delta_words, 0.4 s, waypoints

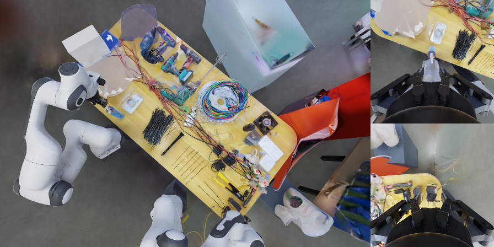R 319 1269 -410, 0 100 0, -70 0 -72, 58. L -451 1035 260, -6 98 -16, 94 0 -33, 45. Camera 1406, 1 99 15, 100 -1 0

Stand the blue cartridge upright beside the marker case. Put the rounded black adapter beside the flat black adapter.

done
